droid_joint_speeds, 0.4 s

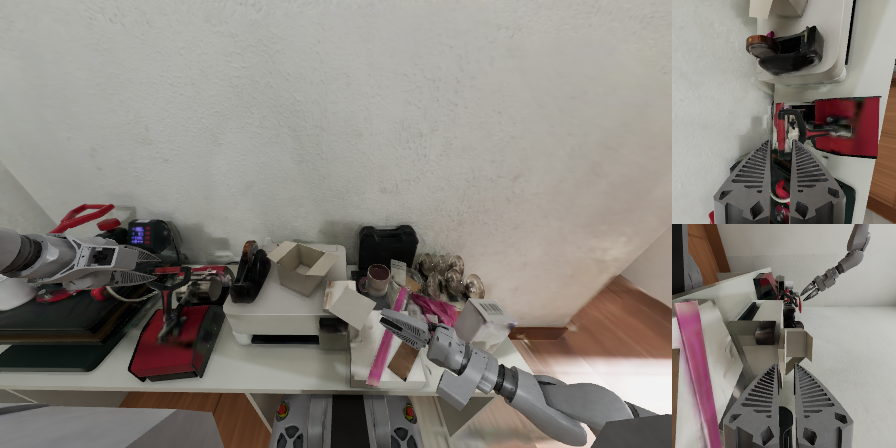R joints -101 -72 -23 -106 -59 18 -45, 208 -101 192, 56 83 -2, 1 2 100, 28. L joints 142 55 -74 -129 10 9 -56, 268 527 313, 64 5 -77, -77 -5 -64, 36. Base. Camera -115 25 703, 84 2 -54, 1 -100 -1

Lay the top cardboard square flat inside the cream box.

[0.10, 0.11, -0.03, -0.07, 0.00, -0.01, 0.22, 0.77, 0.00, 0.00, 0.00, 0.00, 0.00, 0.00, 0.00, 0.69, 0.000, 0.000, 0.000]
